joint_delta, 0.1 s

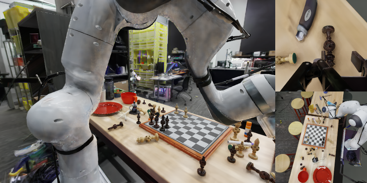R joints -41 20 -2 -118 -61 130 -59, 355 -516 76, -35 -61 -71, -87 50 1, 50. Camera -97 -389 391, 64 73 -24, 75 -66 0

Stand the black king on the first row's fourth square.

R501513498504480515510501
